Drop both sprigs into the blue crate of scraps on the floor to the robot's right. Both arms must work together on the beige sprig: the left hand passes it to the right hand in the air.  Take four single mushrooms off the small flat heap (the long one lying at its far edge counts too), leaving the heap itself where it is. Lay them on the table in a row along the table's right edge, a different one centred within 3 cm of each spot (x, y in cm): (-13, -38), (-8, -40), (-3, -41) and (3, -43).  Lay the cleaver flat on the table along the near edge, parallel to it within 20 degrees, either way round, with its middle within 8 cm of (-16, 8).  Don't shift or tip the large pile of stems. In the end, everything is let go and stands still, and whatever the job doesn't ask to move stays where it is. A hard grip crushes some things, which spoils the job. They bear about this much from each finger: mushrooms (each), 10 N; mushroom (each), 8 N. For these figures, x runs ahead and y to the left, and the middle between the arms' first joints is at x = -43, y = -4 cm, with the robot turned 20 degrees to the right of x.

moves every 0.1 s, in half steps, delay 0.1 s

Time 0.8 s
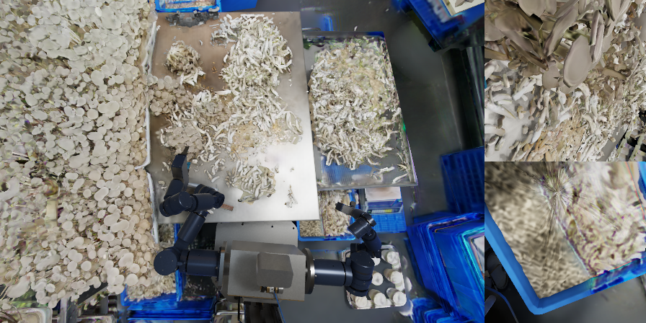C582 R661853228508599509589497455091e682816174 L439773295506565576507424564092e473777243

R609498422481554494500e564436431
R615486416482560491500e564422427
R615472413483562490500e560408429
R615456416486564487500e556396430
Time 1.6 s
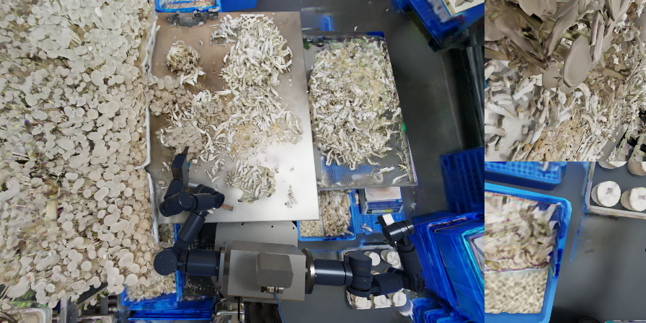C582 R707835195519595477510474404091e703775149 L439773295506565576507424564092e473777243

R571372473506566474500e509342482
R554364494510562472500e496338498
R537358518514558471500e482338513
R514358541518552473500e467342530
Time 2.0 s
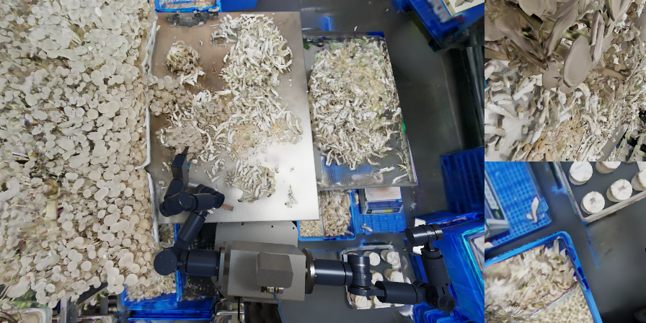C582 R720808193526592472458484410091e703743148 L439773295506565576507424564092e473777243

R492354566525546473500e452346540
R467362586525540476500e440354558
R440374603524536479500e429366573
R413392616526530482500e420382582
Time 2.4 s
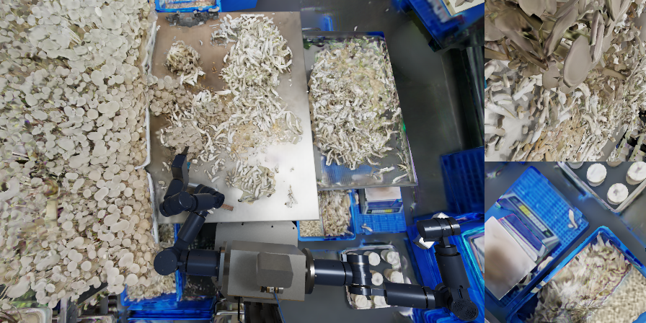C582 R714779210535591479430511429091e692713159 L439773295506565576507424564092e473777243

R385412626527524486500e410398589
R360432628524518493500e402412594
R338454624520514498500e396430596
R318476613518512502500e393446595
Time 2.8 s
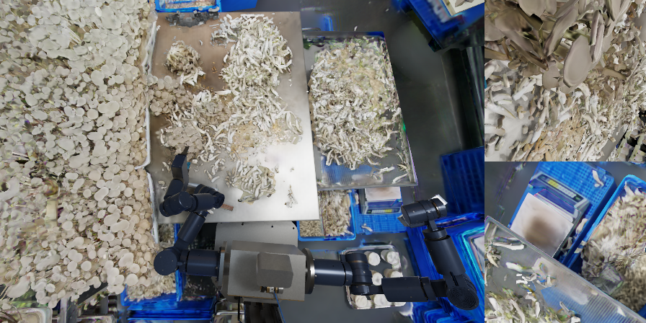C582 R687764237538592491420528447091e673695177 L439773295506565576507424564092e473777243

R304498599515508507500e393462591
R294518579510506510500e392476587
R288532556506504513500e392488579
R288542535501504516500e396498572
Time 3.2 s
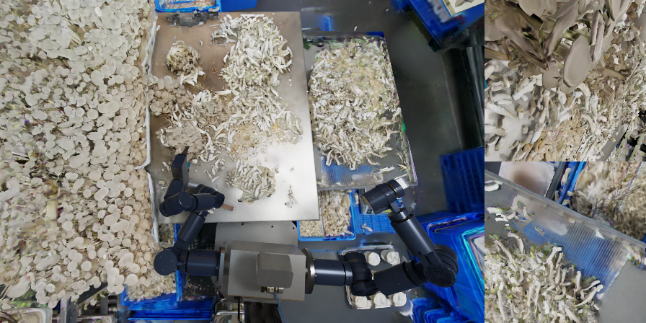C582 R645766254532595497415527456091e651688195 L439773295506565576507424564092e473777243

R293550514497504517500e399506565
R303554493494504516500e406514558
R315554475491504516500e414518547
R333550462489502515500e421520540
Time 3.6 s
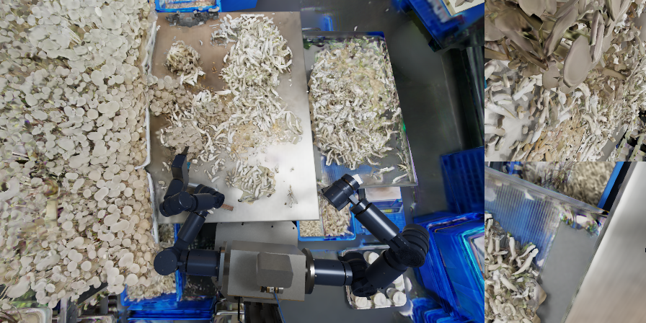C582 R609776256521598494410517460091e634690207 L439773295506565576507424564092e473777243

R352544454487502514500e430522532
R372538452486502512500e438520526
R394532452487502509500e448518519
R417524458490502507500e460514513
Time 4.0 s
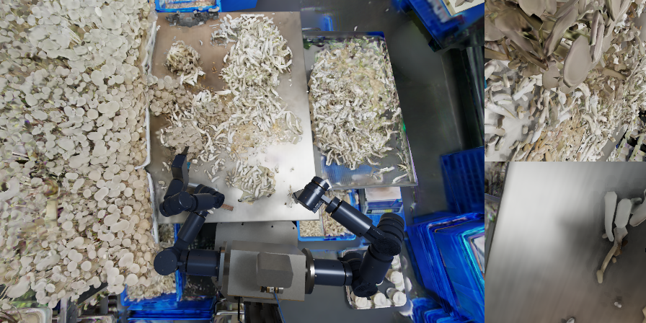C582 R578785246511598484407505462091e620694214 L439773295506565576507424564092e473777243

R440518466492502506500e474510508
R465510478495500503500e485506503
R485504489e494500499
R494500495
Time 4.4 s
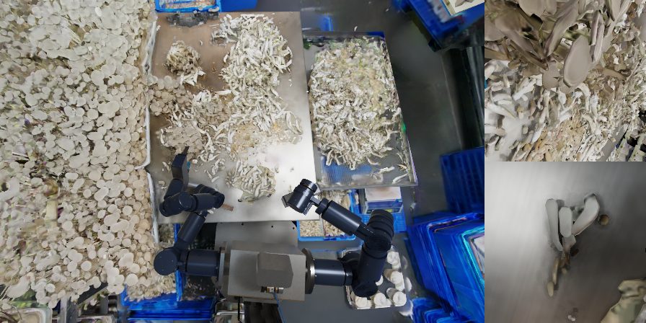C582 R571787242509598481407501463091e615696215 L439773295506565576507424564092e473777243

R497500495
R497500495
R497500495
R495500496
R498500497
R498502497
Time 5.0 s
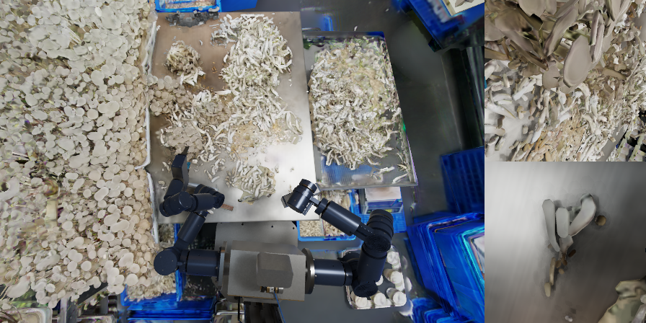C582 R570787242509598481407501463091e615696215 L439773295506565576507424564092e473777243

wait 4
R502506503503500501500e503500501
R503526508507502500500e507500503
R502548513514502500500e511502505
R502564513517502500500e515504507
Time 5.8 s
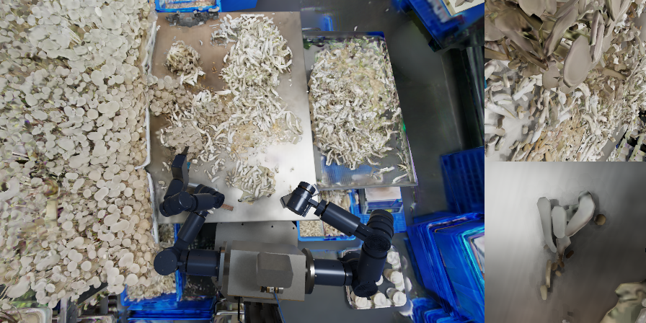C582 R569791242508598484407502463091e616696216 L439773295506565576507424564092e473777243

R497568507518500505500e517504510
R491566497517496507500e518504509
R484558487514494510500e517504507
R483544483508496512500e513504505
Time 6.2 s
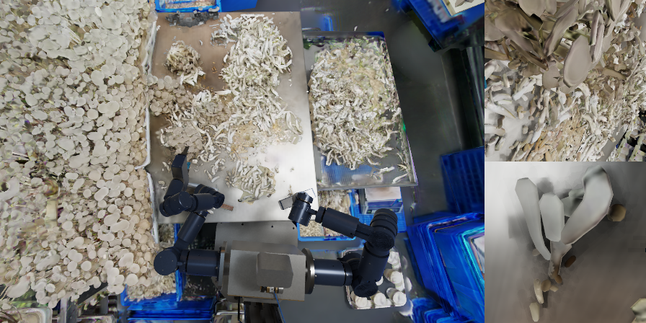C582 R568807242504600498407503463091e619697217 L439773295506565576507424564092e473777243

R488524486503498508500e509502503
R497508495e503500501
hold
hold
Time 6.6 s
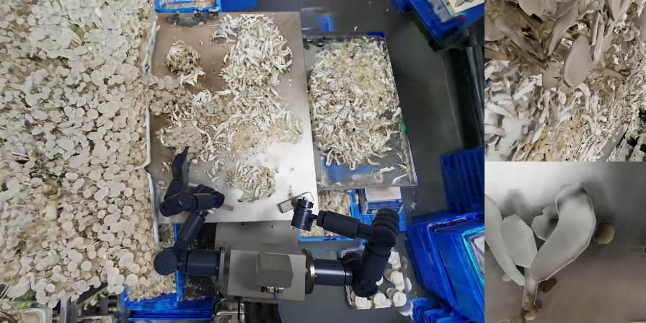C582 R566810241501600500407500462091e621697218 L439773295506565576507424564092e473777243

hold
hold
R504504502502498499475
R508508504502498499475
R505504504500500500476
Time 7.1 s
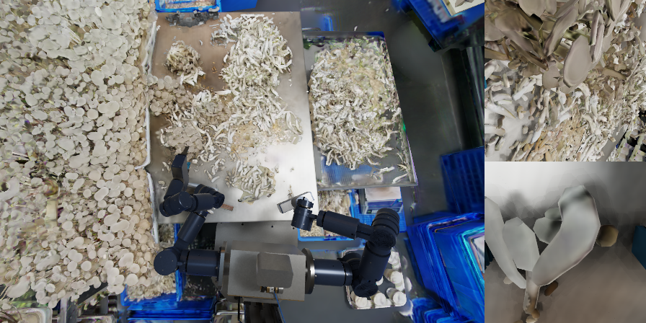C582 R567811241501600500408501462069e621697218 L439773295506565576507424564092e473777243

R501500502500500500483
R500500500500500500493
hold
hold
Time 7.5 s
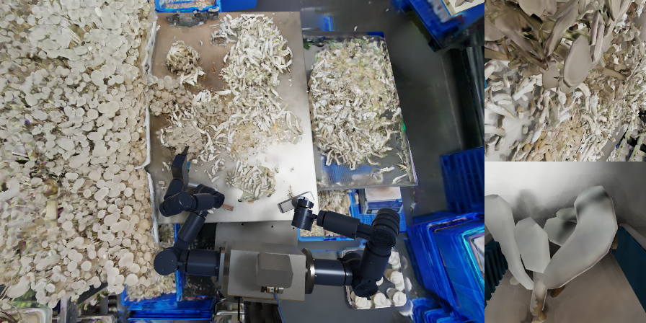C582 R567811241501600500408501462054e621697218 L439773295506565576507424564092e473777243

hold
R504476499
R506452498
R528438495
R551432489
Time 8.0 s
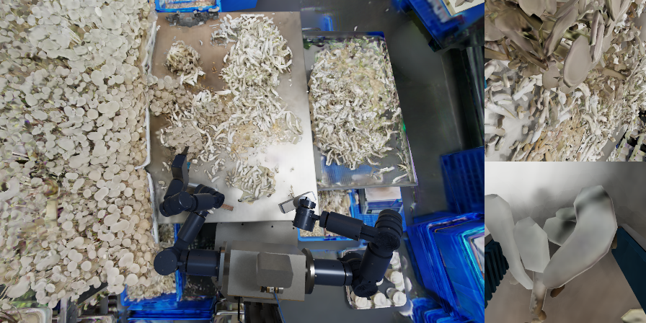C582 R569804241501600500408501461054e624695215 L439773295506565576507424564092e473777243

R567434485e561462441
R576440484e564464434
R579442484
R579444484
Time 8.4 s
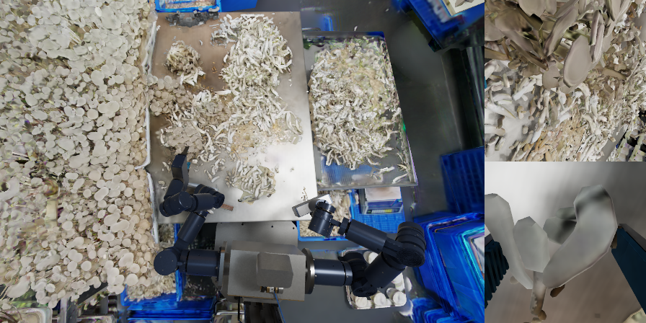C582 R586790238501600500408501461054e639688203 L439773295506565576507424564092e473777243

R579444484
R579444484e562490435
R567452485e547492438
R557460487
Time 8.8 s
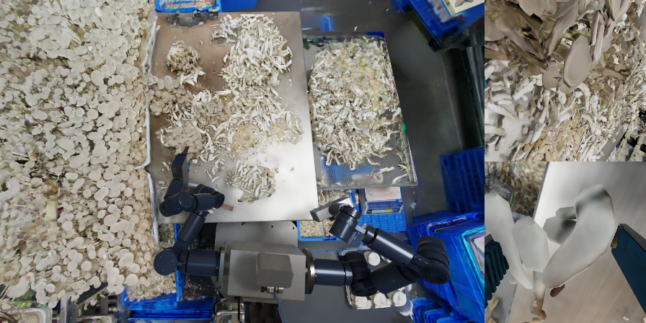C582 R600780234501600500408501461054e651687194 L439773295506565576507424564092e473777243

R532478493
R508494497
hold
hold
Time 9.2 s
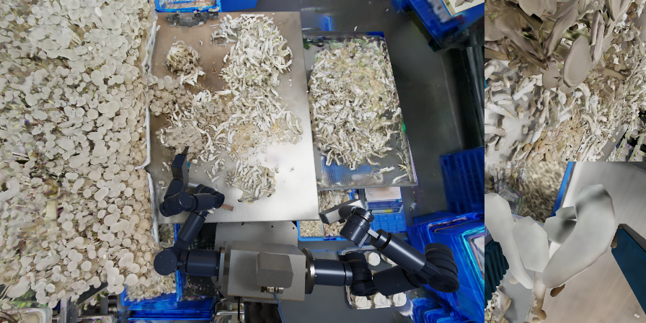C582 R606776233501600500408501462054e656687189 L439773295506565576507424564092e473777243

R505506507e502502503
R523522523502500496500e507506510
R549544539503498493500e513512518
R571566550503496491500e518518526
R592586556504494488500e524524535
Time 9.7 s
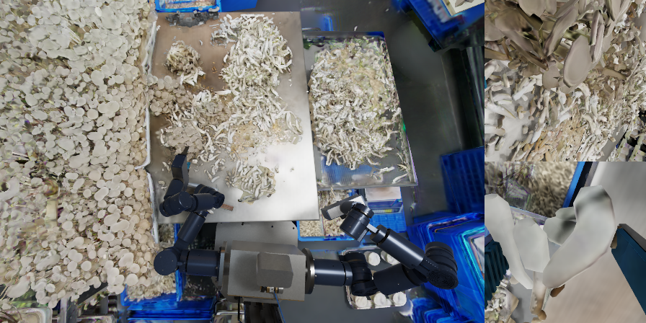C582 R613782239504600502408505461054e657688192 L439773295506565576507424564092e473777243

R608604551501488484500e528532541
R618618537499482484500e531538544
R621630516494476485500e533544545
R616640493490470485500e536550545
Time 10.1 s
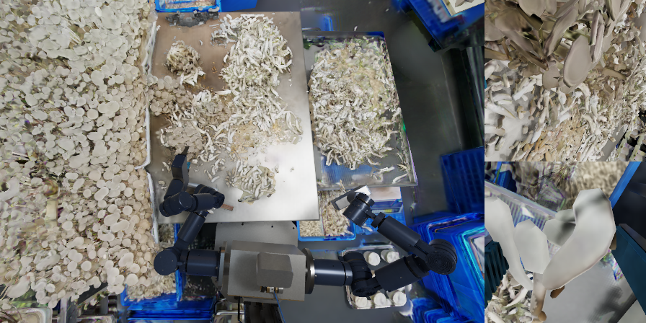C582 R636805248516599503414515451054e663695200 L439773295506565576507424564092e473777243

R607644465483464490500e538556544
R589644436478460496500e539558539
R570636411477458501500e537560533
R549624388474458508500e535558527
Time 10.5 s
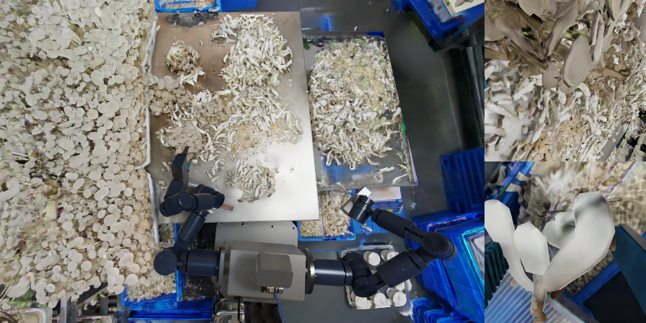C582 R657835239522598496433512427054e671707209 L439773295506565576507424564092e473777243

R527608374472462512500e535558522
R510590369473466517500e531554517
R497568376475470520500e527546511
R490548390478478518500e522538507
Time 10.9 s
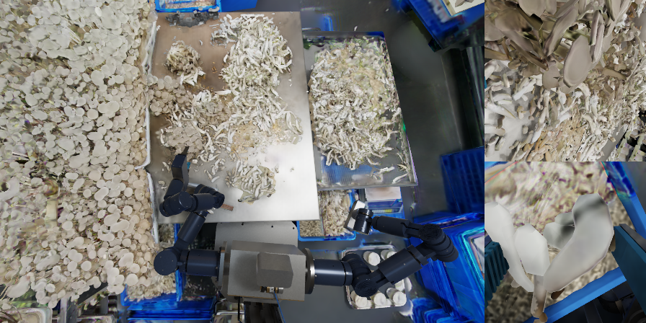C582 R663858210514597480458487410054e678719213 L439773295506565576507424564092e473777243

R489532418485484513500e515528504
R492516450491490508500e508516502
R496506481496496505500e504504499
hold
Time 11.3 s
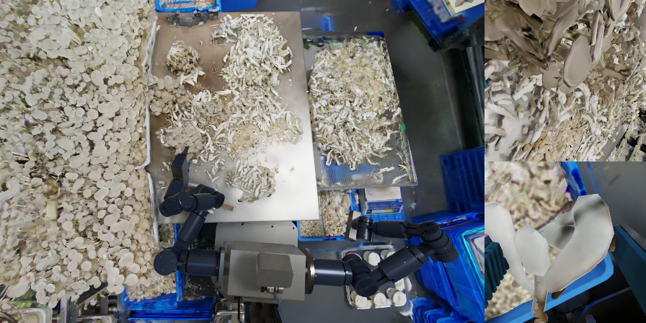C582 R661862199509596474468478408053e680723214 L439773295506565576507424564092e473777243

hold
hold
hold
R500500500500500500519
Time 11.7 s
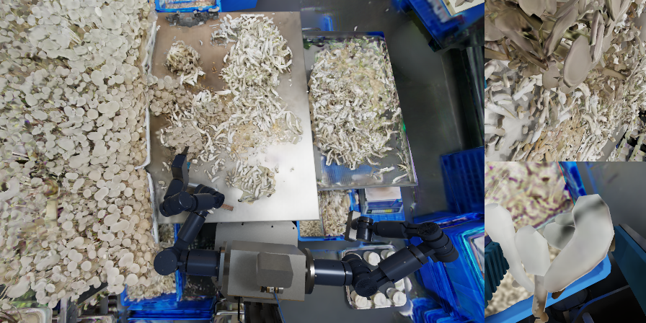C582 R661862199509596473467478408053e681723214 L439773295506565576507424564092e473777243

R500500500500500500519
R500500500500502500505
hold
hold
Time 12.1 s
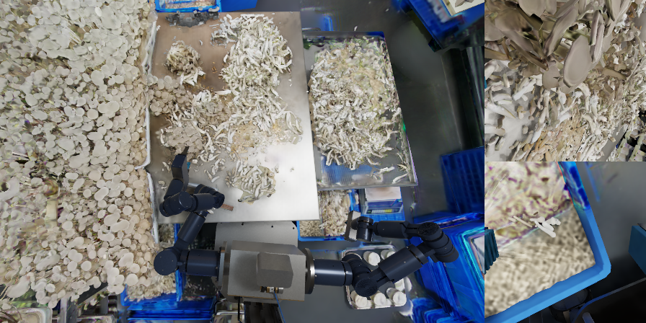C582 R661862198508596473467477408073e681723214 L439773295506565576507424564092e473777243

hold
R492474513
R484450523503500501500
R477428538
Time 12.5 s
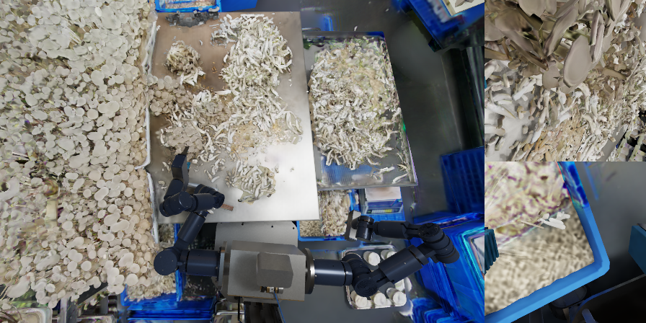C582 R660859200508596473467477409073e680720212 L439773295506565576507424564092e473777243

R472412544
R467406547503502501462
R467406547506502501462
R469406546506502501479
